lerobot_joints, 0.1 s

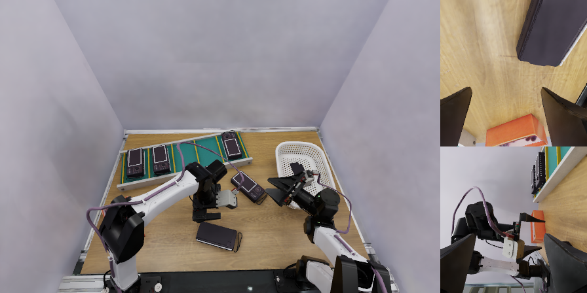R joints -15 64 14 50 -57 86, 281 -209 208, 74 67 0, 4 -4 -100, 85. L joints -46 110 91 -68 9 46, 242 54 102, -9 -13 -99, -100 5 8, 86. Camera -66 -8 887, 62 -3 -78, -5 -100 -1
{"right_j1.pos": -15.1, "right_j2.pos": 64.5, "right_j3.pos": 14.3, "right_j4.pos": 49.6, "right_j5.pos": -57.1, "right_j6.pos": 85.6, "right_grip.pos": 99, "left_j1.pos": -46.1, "left_j2.pos": 110.2, "left_j3.pos": 90.8, "left_j4.pos": -68.1, "left_j5.pos": 9.0, "left_j6.pos": 45.9, "left_grip.pos": 100}

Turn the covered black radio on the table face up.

{"right_j1.pos": -18.3, "right_j2.pos": 67.8, "right_j3.pos": 12.2, "right_j4.pos": 68.9, "right_j5.pos": -61.9, "right_j6.pos": 98.6, "right_grip.pos": 100, "left_j1.pos": -56.2, "left_j2.pos": 116.3, "left_j3.pos": 97.9, "left_j4.pos": -71.1, "left_j5.pos": 12.0, "left_j6.pos": 47.9, "left_grip.pos": 100}
